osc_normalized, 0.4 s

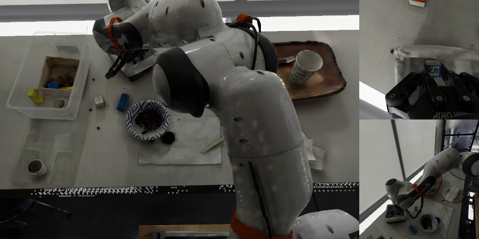R 676 331 49, 4 -1 -100, -62 79 -3, 30. Camera -2 171 870, 46 0 -89, -1 -100 -1

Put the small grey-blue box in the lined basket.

[-0.003, 0.000, -0.063, 0.000, -0.008, -0.001, 0.89]
